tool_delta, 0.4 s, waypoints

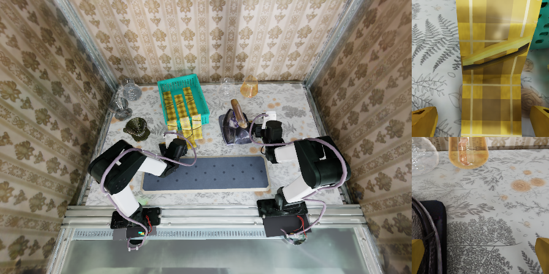R 257 782 526, 1 41 91, 100 -1 -1, 93. L -183 840 453, -14 54 83, 99 0 16, 73. Camera 852, -2 87 50, 100 3 0

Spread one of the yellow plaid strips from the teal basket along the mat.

R500500500 L501504503499498502501
